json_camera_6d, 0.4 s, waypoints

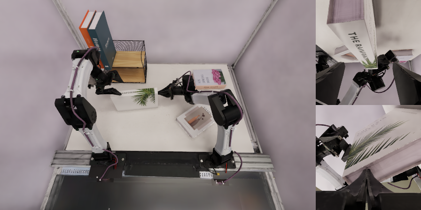R 3 -76 857, -96 -6 28, 10 85 51, 0. L -216 -96 785, 34 45 83, 3 -88 47, 80. Camera 845, -1 -50 -87
{"right": {"position": [0.003, -0.076, 0.857], "rotation": [0.270, -0.518, 0.812, 0.101, 0.854, 0.511], "gripper": 0.000}, "left": {"position": [-0.216, -0.096, 0.785], "rotation": [-0.941, 0.133, 0.312, 0.030, -0.885, 0.466], "gripper": 0.080}}

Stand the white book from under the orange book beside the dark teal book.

{"right": {"position": [0.003, -0.076, 0.857], "rotation": [0.270, -0.518, 0.812, 0.101, 0.854, 0.511], "gripper": 0.000}, "left": {"position": [-0.169, -0.104, 0.780], "rotation": [-0.973, 0.180, 0.146, -0.086, -0.866, 0.493], "gripper": 0.086}}
